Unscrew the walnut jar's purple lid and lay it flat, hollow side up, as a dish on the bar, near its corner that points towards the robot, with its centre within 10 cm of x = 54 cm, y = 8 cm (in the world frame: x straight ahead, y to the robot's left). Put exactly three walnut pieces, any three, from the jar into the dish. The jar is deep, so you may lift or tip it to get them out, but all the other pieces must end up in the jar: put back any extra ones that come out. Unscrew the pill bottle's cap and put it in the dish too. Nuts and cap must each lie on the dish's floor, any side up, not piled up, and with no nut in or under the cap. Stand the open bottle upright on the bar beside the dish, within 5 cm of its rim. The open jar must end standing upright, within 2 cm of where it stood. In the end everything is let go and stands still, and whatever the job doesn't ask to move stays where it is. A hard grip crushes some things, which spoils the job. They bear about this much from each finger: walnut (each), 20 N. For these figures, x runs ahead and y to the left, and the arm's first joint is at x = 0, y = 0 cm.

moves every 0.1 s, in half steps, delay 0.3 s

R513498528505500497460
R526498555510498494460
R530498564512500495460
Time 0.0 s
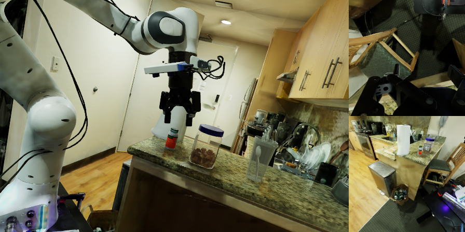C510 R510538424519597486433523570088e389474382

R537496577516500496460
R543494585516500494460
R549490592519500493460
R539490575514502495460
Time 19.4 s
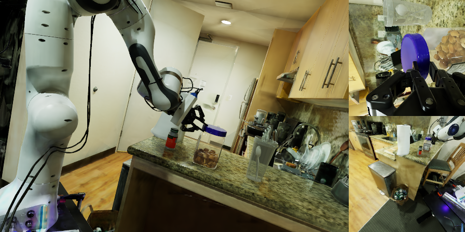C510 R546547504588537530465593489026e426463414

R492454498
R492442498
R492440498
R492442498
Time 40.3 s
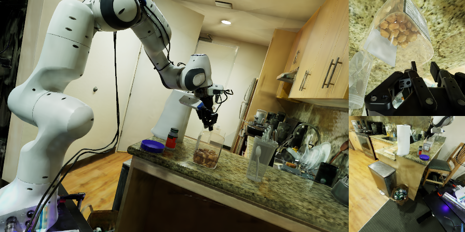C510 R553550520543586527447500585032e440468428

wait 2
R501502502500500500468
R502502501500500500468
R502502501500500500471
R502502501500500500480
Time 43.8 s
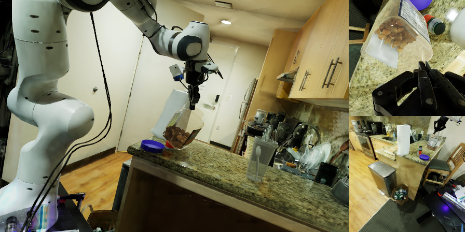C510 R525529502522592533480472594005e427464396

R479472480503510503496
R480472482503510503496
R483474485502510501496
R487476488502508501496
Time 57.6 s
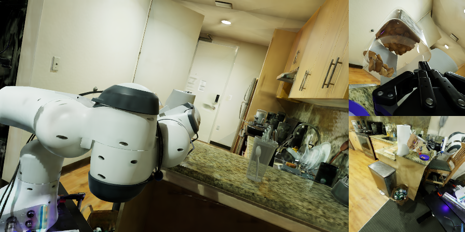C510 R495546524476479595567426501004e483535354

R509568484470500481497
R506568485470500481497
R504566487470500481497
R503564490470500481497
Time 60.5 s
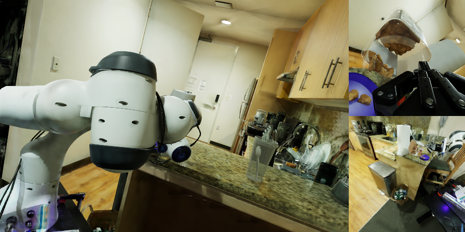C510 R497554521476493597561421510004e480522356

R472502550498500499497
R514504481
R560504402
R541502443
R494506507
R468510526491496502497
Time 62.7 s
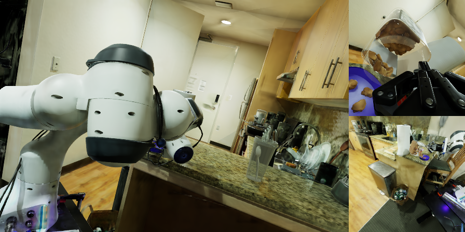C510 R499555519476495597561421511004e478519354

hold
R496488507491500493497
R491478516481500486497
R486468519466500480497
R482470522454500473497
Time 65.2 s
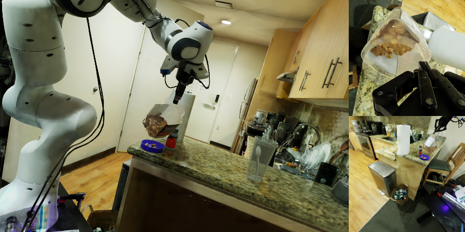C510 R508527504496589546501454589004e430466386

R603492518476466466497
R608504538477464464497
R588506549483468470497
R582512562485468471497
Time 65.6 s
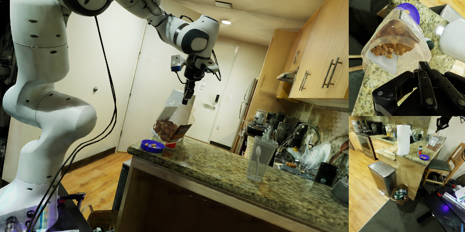C510 R519526499503594534489467594004e432465393

R582512572488468470497
R591514577488466468497
R573504566493472473497
R575510568493472473497
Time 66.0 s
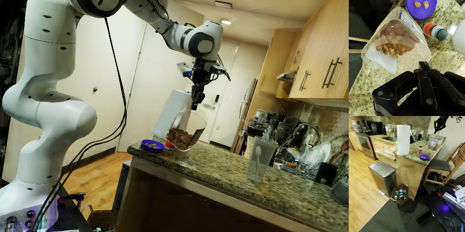C510 R529530503510596525475478594004e434464405

R575514573493470473497
R580518578493468471497
R567512572496472476497
R553520564501474482497
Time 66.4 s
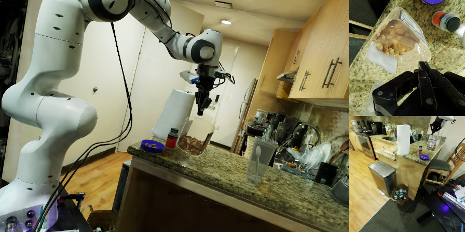C510 R538535508517597519465489593004e437465417

R539522554504474487497
R531520546507476489497
R528516541507476489497
R525512538509478490497
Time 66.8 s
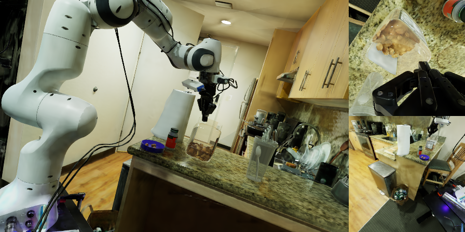C510 R545542513522596515457495590004e438467427

R521504535508480492497
R516502531508484492497
R514500531508486492497e508502502
R512500530508486492497
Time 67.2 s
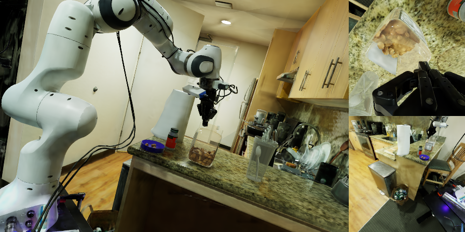C510 R547547514522596516453496588004e439468431

R510502530510486492497
R510500525508488492497
R508504525508488492497
R506504524507488491497
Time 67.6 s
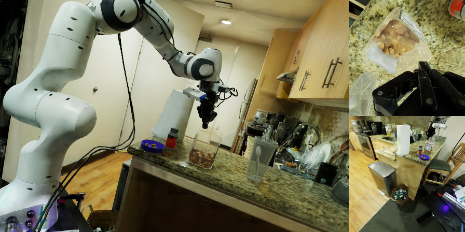C510 R548549515522596517452496588004e440469432

R504504524506488493497
R502504523506488493497
R502504523506488493497
R502504523506488493497
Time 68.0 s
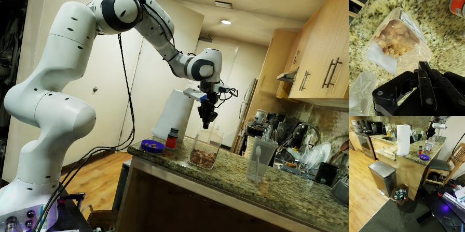C510 R548549515523596517452496588004e440469432

R502504523506488493497
R501502519505488495497
R502502515505492497497
R502500509504496499497
R501500504
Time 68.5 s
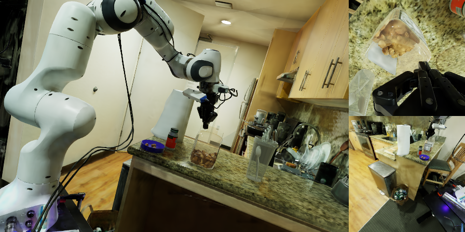C510 R548549517524595519449496586004e440469432

hold
hold
hold
hold
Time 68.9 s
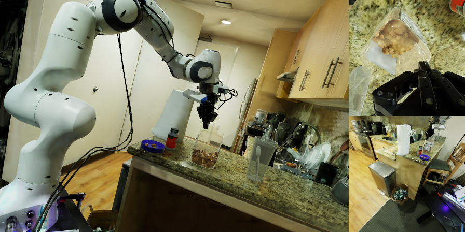C510 R549549518524595521447495585004e440469432

hold
R498500501500500500527
R498500501500500500527
R498500501500500500525
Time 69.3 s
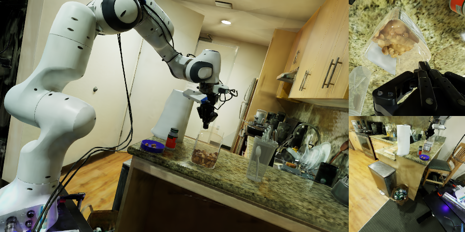C510 R549549518524595521447495585004e440469432

R502496499498500499517
R505492497498500499508
R505492497
R505492497
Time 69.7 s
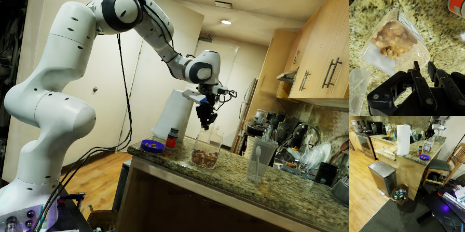C510 R548550518524595521447494585031e440469432

R505492497
R505492497
R503494497
R501498496
R501500496
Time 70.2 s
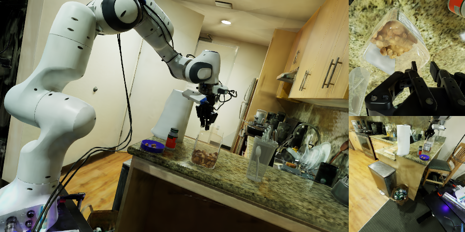C510 R548550519524595522447494585031e440469432

R496474493
R492444490
R465438501494500507500
R437440510488498515500
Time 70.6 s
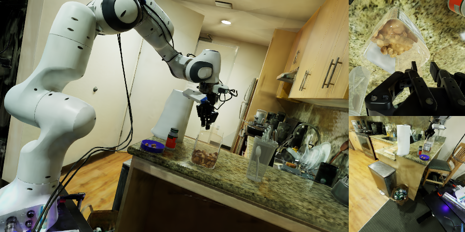C510 R548549518524595521447494585031e440469432

R434456515488500515500
R424478527485500519500
R419498532482502522500
R416510535479502523500
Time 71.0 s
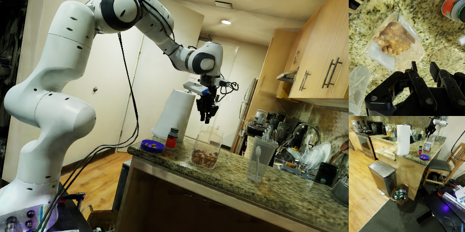C510 R543540518518597518445495584031e440468431

R422528543483502518532
R427542548488504515532
R431550545492504512529
R447542533495506509520
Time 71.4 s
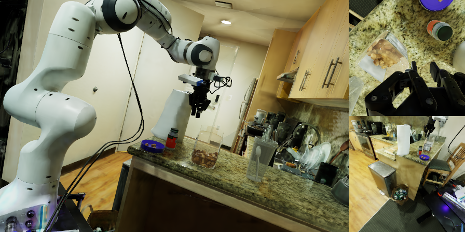C510 R531540521507599508444497583033e439469434

R455536527498506508512
R459532522498506506500
R460532518500506506500
R460532516500506506500
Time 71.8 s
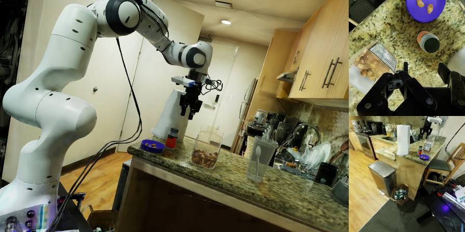C510 R523546526503600504444499583062e439471438

R463530515500506506500
R467526514502506507500
R473520513503506505500
R474520511503506505500
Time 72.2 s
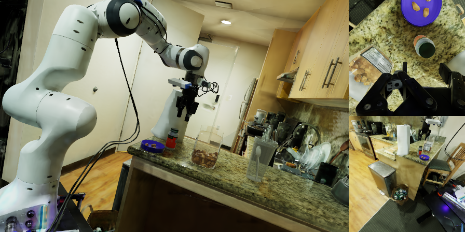C510 R519549528501600502444499583062e438471439

R473520513503506505500
R472522513503504505500
R472522513503504505500
R476518512503506503500
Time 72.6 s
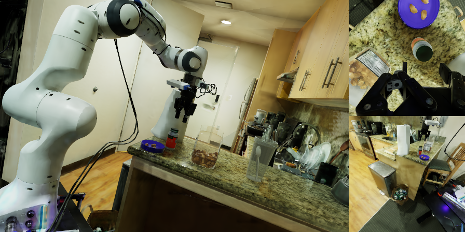C510 R518551529500600501444499583062e438471440

R480514511503506503500
R483512510504506501500
R485510510504506501500
R485510508504506501500
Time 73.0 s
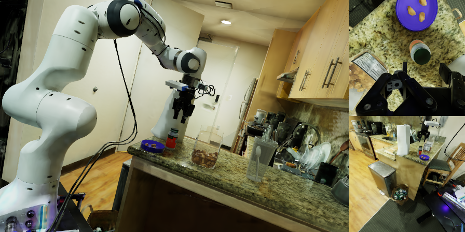C510 R516552529499600501443499582062e438472440

R485510508504506501500
R487508509504504501500
R490506506
R495502503
hold
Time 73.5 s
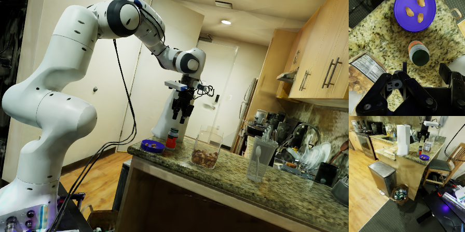C510 R515554530498600501445498583062e438472441

R499496498
R499494498
R499496498
hold
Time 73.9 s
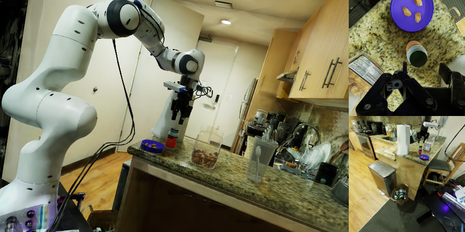C510 R514554531498600502445498584062e437471440

hold
hold
hold
hold
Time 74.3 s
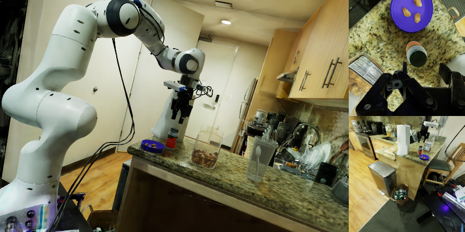C510 R514554530498600503445497584062e437471440

hold
R481502480498500499460
R460504458498500499460
R462502458499500498460
R451502443497500497460
R444504433495500495468
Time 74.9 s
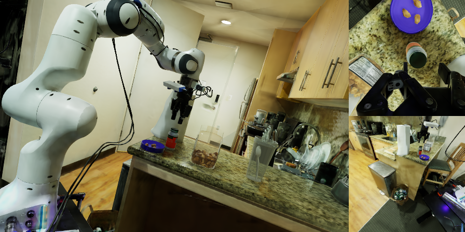C510 R513554530498600502445497584055e437471438

R444508431495500495477
R442526430497498495487
R444540431
R451544437
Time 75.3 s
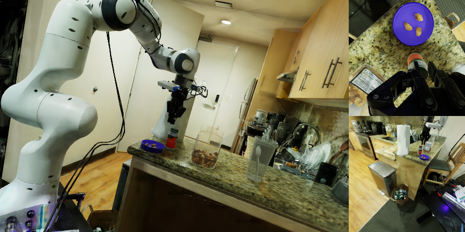C510 R505556522498600500446498584014e435467429

R454554440
R460556443
R466556449
R476542460
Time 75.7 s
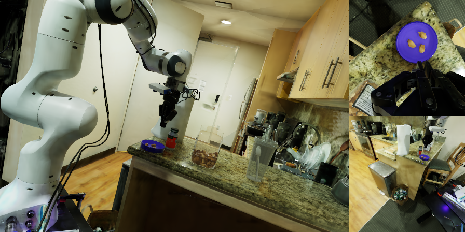C510 R497562514498600500445498584010e433465420

R484534469
R490528475
R496524478
R499522481
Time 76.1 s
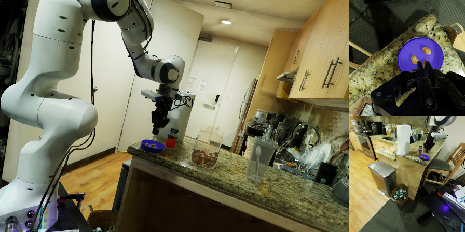C510 R492570509497600501445498583010e433464414

R500518484
R504514485
R506512487
R508512488
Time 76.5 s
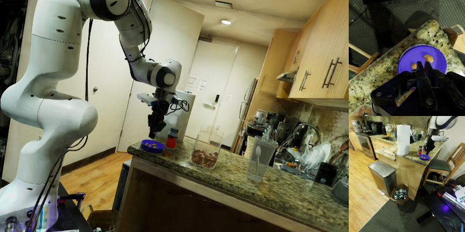C510 R489575507497600501445498583010e432464413

R508512488
R509508490
R511502491
R512498493
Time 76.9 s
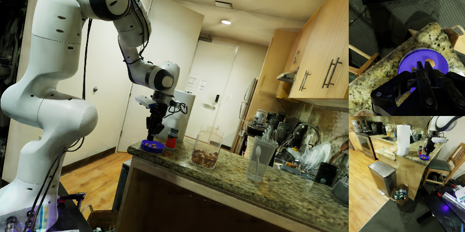C510 R488577506497600501445498583010e432464413

R514496494
R514496494
R514496494
R512496495
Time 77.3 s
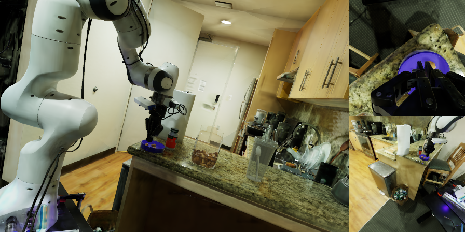C510 R488578506497600501445498583010e432464413

R509496496
R507498498
R505498497
hold
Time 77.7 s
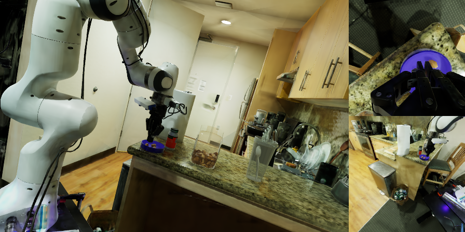C510 R489578505499600500445500583010e432464412

hold
hold
hold
hold
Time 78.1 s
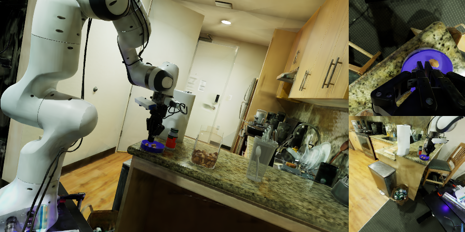C510 R490578505500600500445500584010e432464412

R500516500
R501532498
R501544498
R502554501
R505548505
R509538513
R514526518
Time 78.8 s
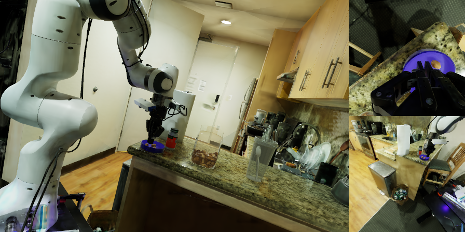C510 R490581504500600500445500584010e433464413

R516516523
R518510526
R521508531
R523508531
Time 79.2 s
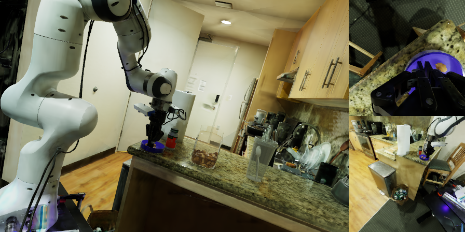C510 R491585504501600499446501584010e433464417

R521508531
R517510528
R515510527
R515510527
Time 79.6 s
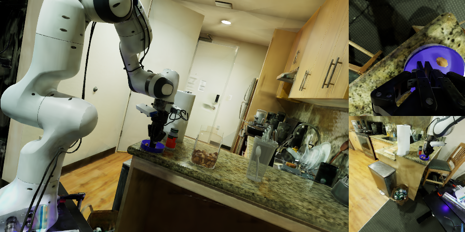C510 R494585506501600500446501584010e433465419

R514508525
R513508522
R511508520
R506508516
